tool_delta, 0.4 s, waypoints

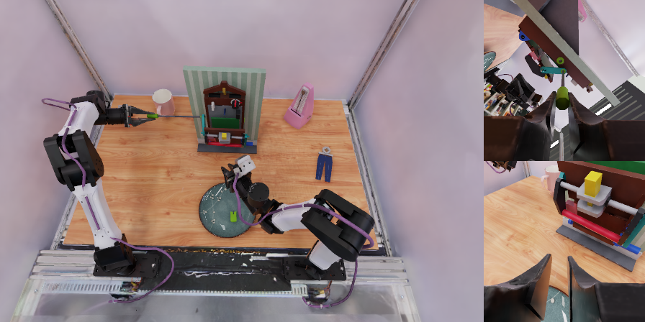R -34 759 418, -55 -1 83, 83 1 55, 19. L -308 716 600, 90 30 31, -1 -70 71, 15. Camera 917, 2 86 50, 100 -2 0

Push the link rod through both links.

R500500500500500500501 L499501497501503502485
